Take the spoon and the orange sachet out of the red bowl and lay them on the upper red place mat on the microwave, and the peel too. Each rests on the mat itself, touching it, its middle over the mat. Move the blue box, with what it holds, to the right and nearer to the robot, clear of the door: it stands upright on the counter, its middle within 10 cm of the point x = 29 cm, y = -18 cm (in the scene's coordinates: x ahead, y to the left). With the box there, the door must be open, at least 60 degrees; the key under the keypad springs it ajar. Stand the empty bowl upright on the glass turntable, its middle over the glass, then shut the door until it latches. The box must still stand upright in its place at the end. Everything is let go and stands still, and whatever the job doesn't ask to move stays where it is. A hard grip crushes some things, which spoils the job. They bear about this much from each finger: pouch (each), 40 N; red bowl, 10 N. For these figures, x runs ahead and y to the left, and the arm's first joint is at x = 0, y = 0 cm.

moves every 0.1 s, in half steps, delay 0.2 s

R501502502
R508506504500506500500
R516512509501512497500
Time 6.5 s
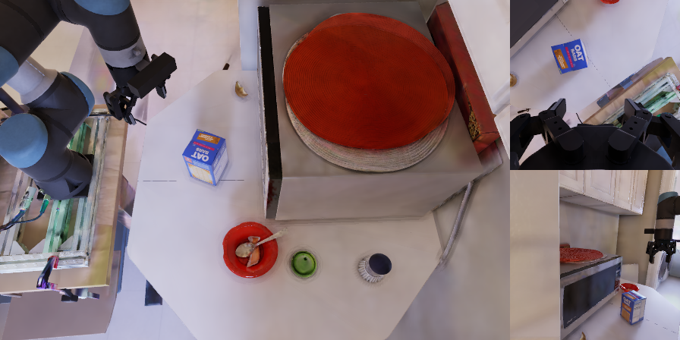C564 R443651361497600499440498420085

R523518516502518496500
R529526522502522496500
R534534530503526498500
R538540535505532497500
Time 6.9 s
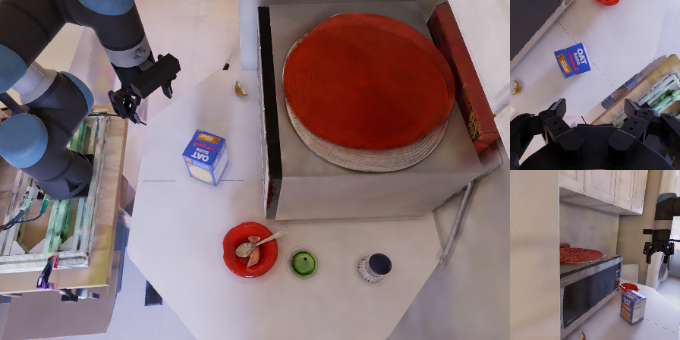C564 R446652363499600500434499425085

R539544541507536496500
R541548547507538496500
R540552553508540497500
R539554558509542499500
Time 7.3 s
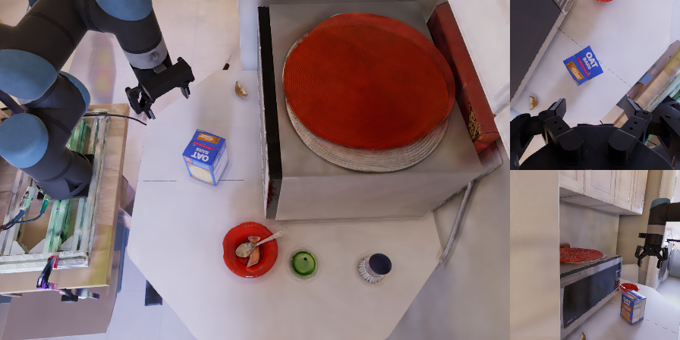C564 R454658369503600503420504440085

R535556561511544498500
R533558564512542499500
R527558566512542499500
R523556567511542502500
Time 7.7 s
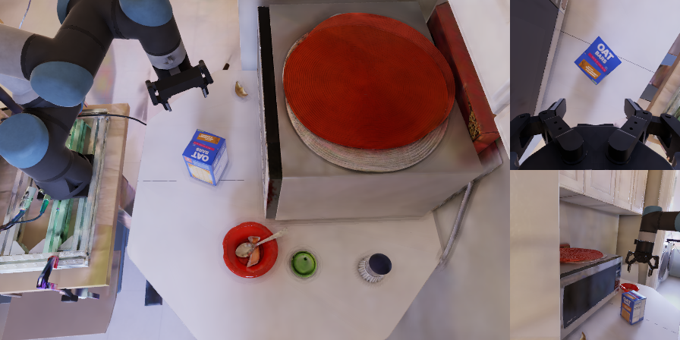C564 R462667379507600507407509463085

R516554568511542502500
R513554566512540504500
R508552562512536504500
R504548557511532505500
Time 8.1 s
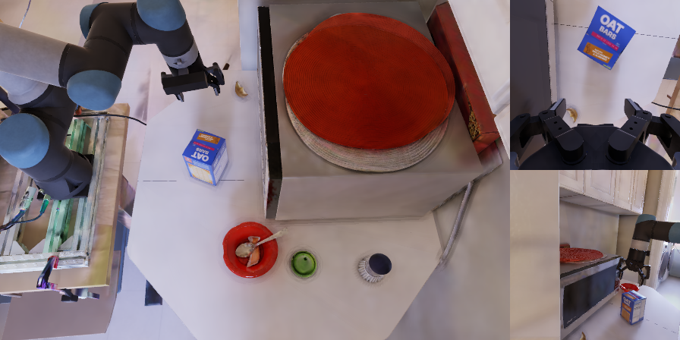C564 R467675391510599512401511490085

R499542553509528503500
R497538545508524504500
R495532537508520504500
R494526528505516504500
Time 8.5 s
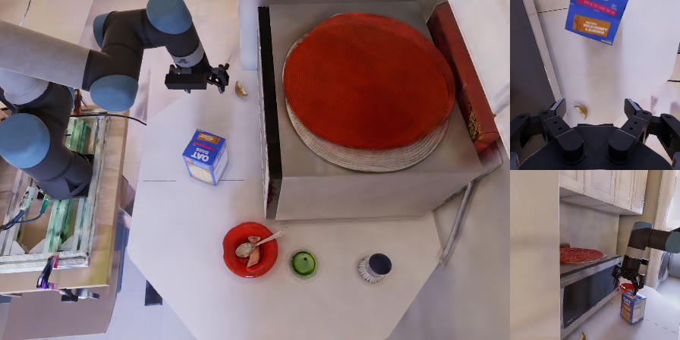C564 R469682401512598517401510510085

R494518516504510502500
R493512507
R494510502
R494508502
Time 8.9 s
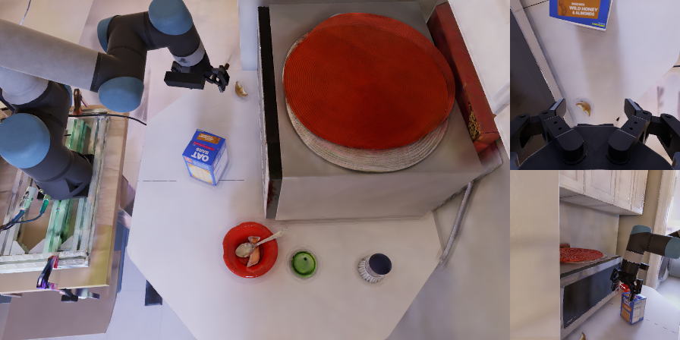C564 R469685406512597519402509520085

R493508500
R496506501
R497504499
hold
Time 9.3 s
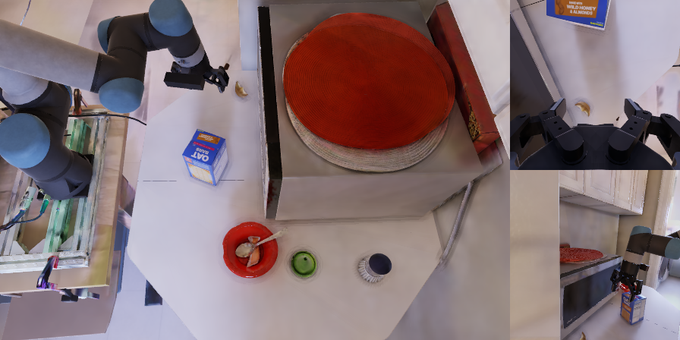C564 R468686406512597519402508520085

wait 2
R501502502
R510506508500506500500
R521516517500514500500
R532524527500522500500
R540532536502528499500
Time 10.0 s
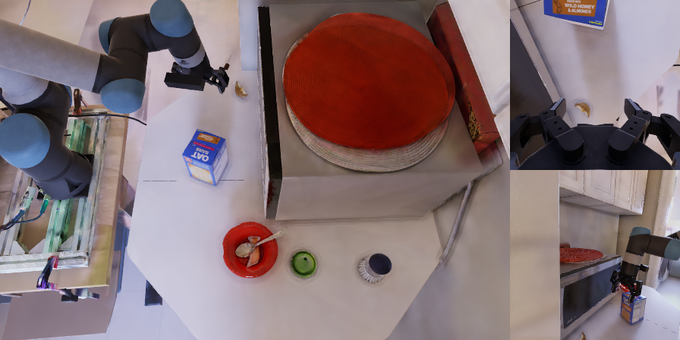C564 R468687406512598519402508520085

R548538543502534499500
R551546552503538498500
R551552560505540497500
R550558565508542497500
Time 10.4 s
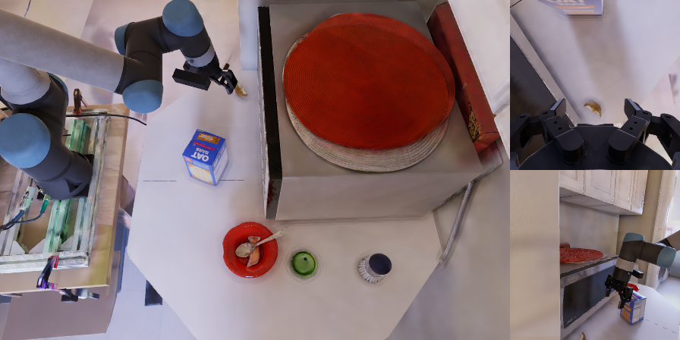C564 R475694413515597517408507539085

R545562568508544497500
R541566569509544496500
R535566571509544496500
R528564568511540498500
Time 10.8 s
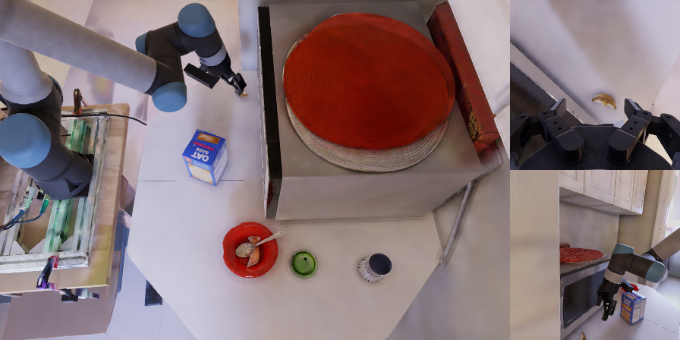C564 R483705425521596516422506563085

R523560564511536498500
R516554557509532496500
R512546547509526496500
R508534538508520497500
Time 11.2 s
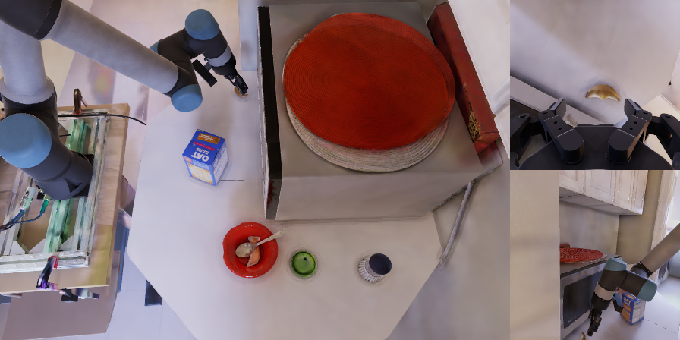C564 R488717436526595516440503580085

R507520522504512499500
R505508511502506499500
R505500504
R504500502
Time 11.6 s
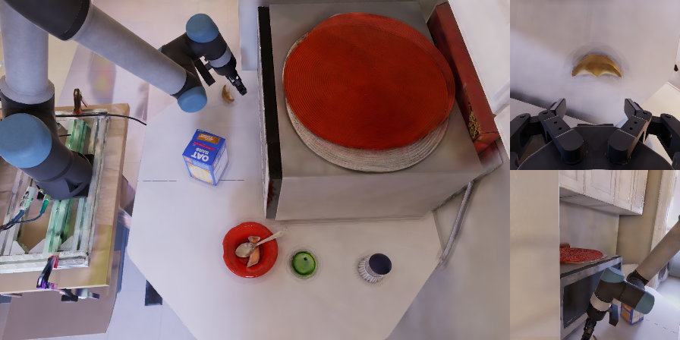C564 R488723442529594517450500587085

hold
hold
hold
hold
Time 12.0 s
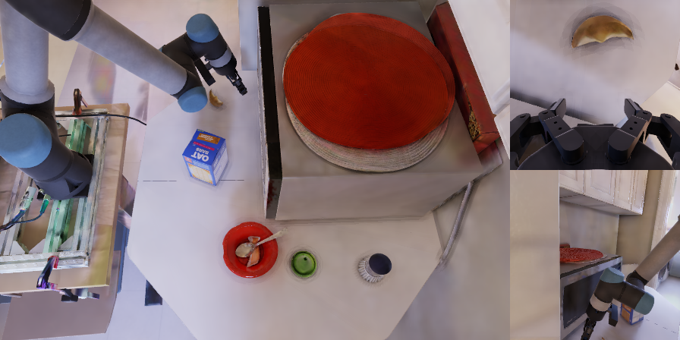C564 R489723442530594517450500587085

R476498489500496500500
R419496460500484500500
R366496435500474500500
R373494438500476500500
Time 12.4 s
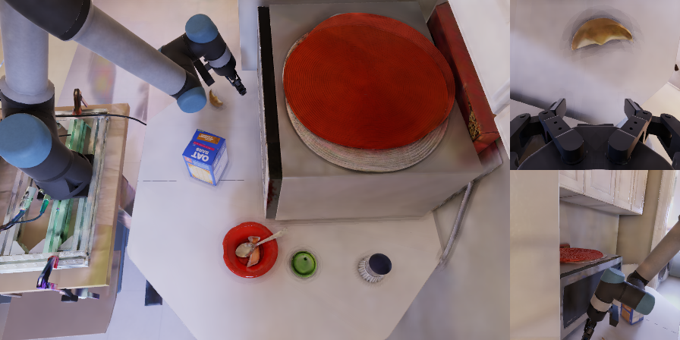C564 R486723441529594517449500586085

R431494469500488500500
R482494491
hold
hold
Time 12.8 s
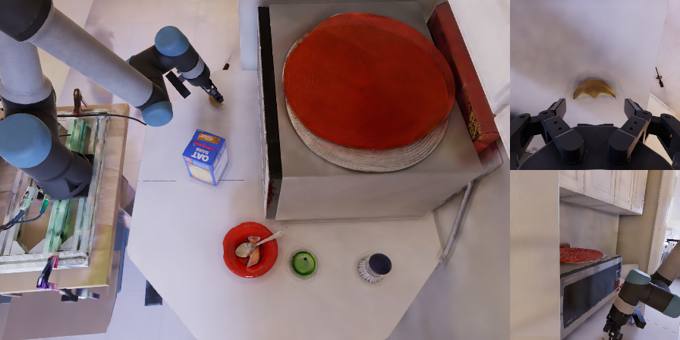C564 R468723433527594520439500579085

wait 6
R506520506
R517556515500498500500
R521572517
R515548512
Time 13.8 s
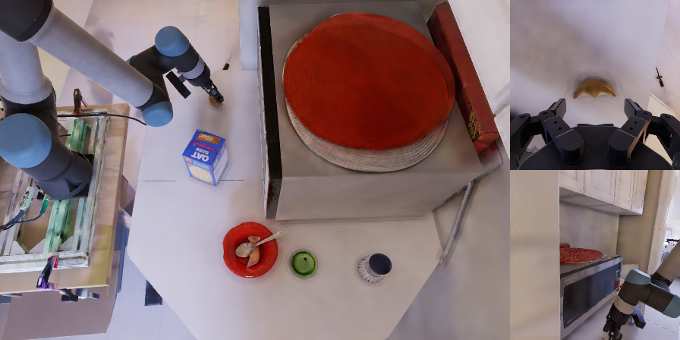C564 R469724433527594521439500579085

R505516504
hold
hold
hold
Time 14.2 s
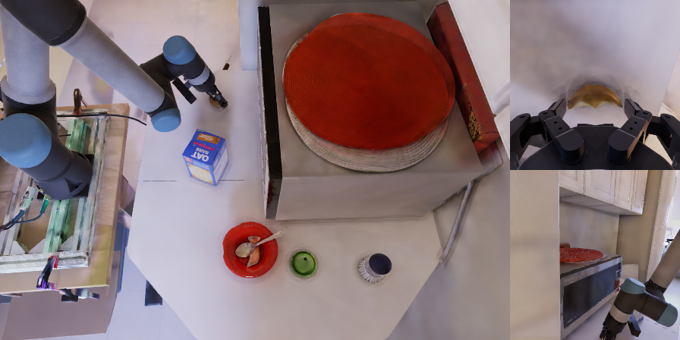C564 R471731434527594521439500579085

hold
R501502502500500500460
R501502502500500500460
R501502502500500500460
R500502500500500500460
R500500500500500500460
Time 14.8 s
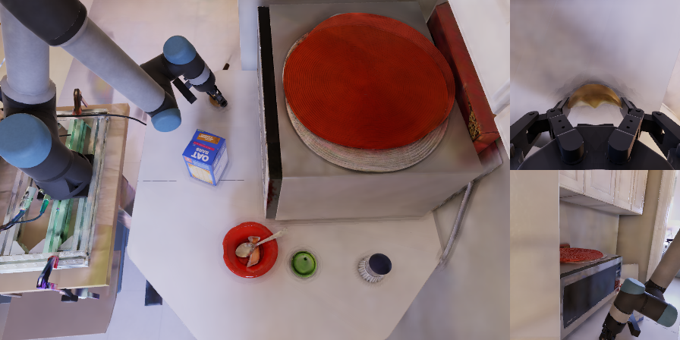C564 R471731435527594521438500579072

R500500500500500500460
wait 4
R492474498
R483446499
R474404498
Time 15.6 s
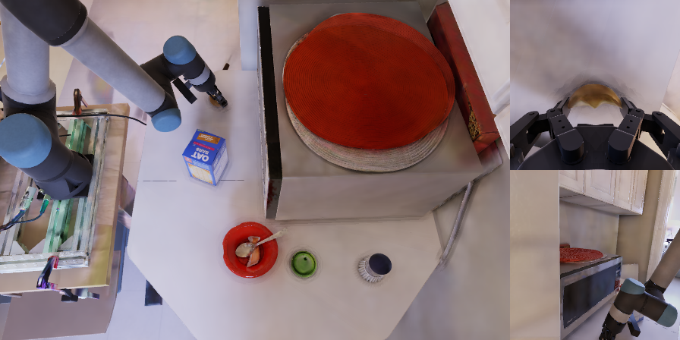C564 R471731435527594521438500579072

R473384499500498500490
R479368497502494499490
R487366499502490499490
R497362499501488497490
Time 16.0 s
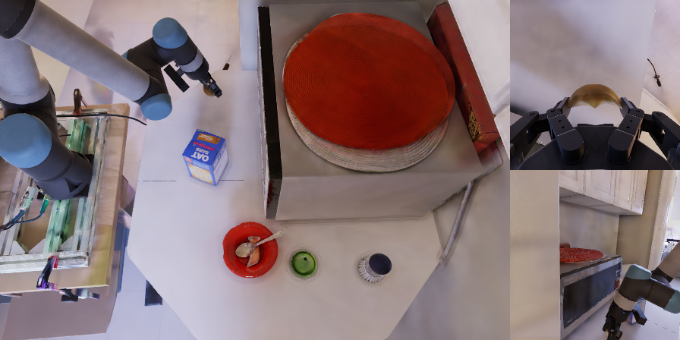C564 R467715434526594521438500578072

R501360502499488498490
R507362500499488498490
R512362497502488499490
R534370490502488499490
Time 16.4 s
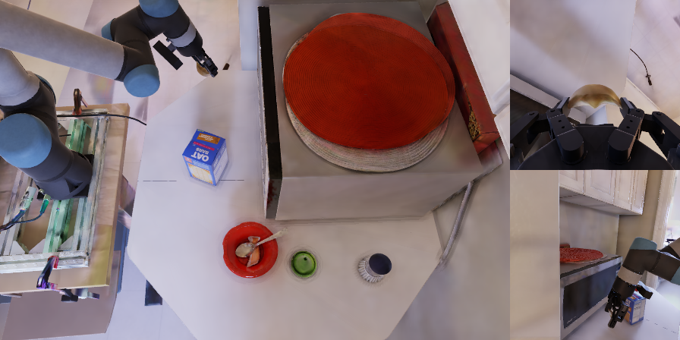C564 R466691434525594523432500574072

R555376485502488499490
R582394479499486498490
R595406473501486497490
R605416471502488499490
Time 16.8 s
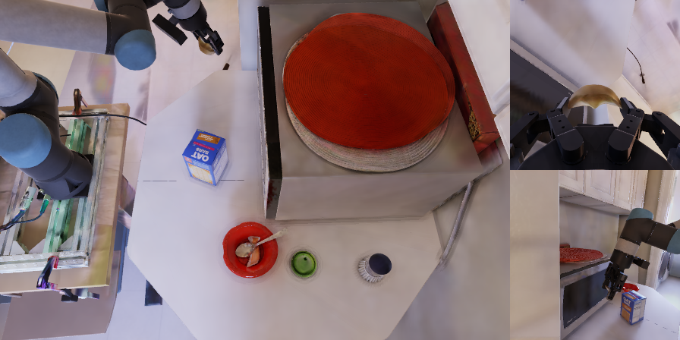C564 R472669433523594525427500568072

R605420471502488499490
R607422470500488500490
R607424470500488500490
R607424470500488500490
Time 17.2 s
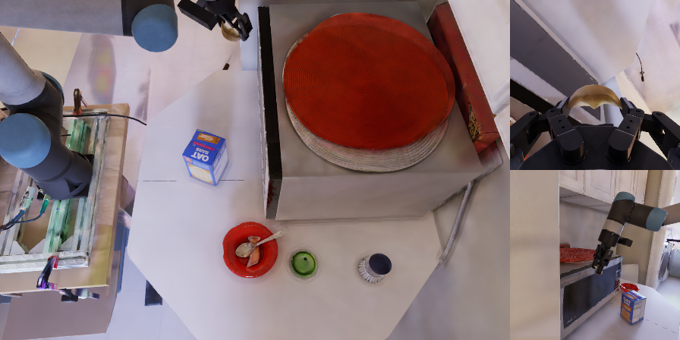C564 R491653428521594527422500562072

R607424470500488500490
R604426469500488500490
R607426470500488500490
R589440475500490500490
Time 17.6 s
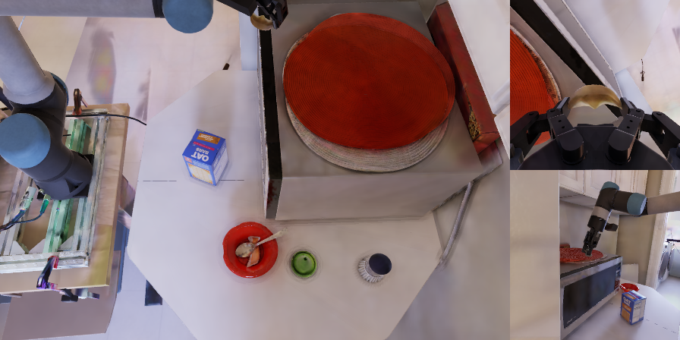C564 R510640423519594528417500556072

R572450479500492500490
R537474487
R517488493
hold
